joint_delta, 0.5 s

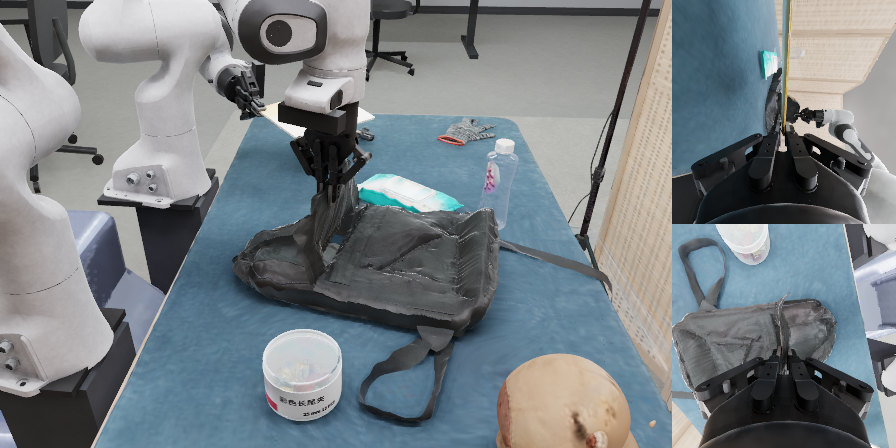R joints -6 -11 36 -148 10 135 87, 366 -39 169, -5 -1 -100, -94 33 4, 7. L joints 117 19 -25 -151 -32 93 29, 155 402 133, 61 -78 -14, 13 -8 99, 6. Camera 466 -835 601, -9 85 -52, 99 11 0

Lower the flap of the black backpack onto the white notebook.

R471517429626534294393494 L417480432545533455416494
